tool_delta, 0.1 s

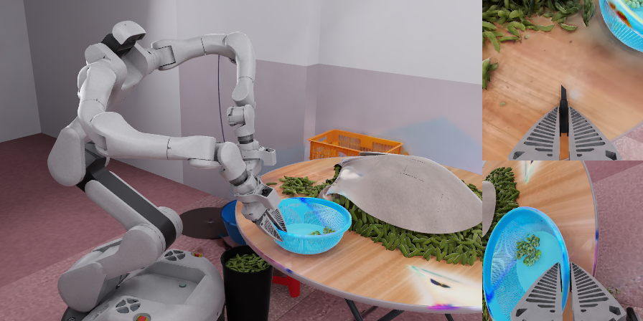R 121 753 1403, 51 84 18, -58 50 -64, 16. L 65 806 1743, 19 98 -7, -34 0 -94, 13. Camera 825, 0 34 94, 100 0 0

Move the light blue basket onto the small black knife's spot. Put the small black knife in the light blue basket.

R500500500500500500484 L507500473499501505493
